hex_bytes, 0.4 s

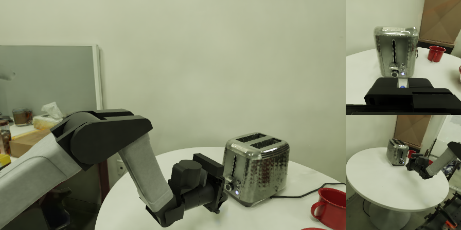R 166 400 517, 81 16 57, 58 0 -82, 0. Camera 445, 0 25 97, 100 -1 0

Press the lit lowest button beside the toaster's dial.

8097FD8717F4806800FFF
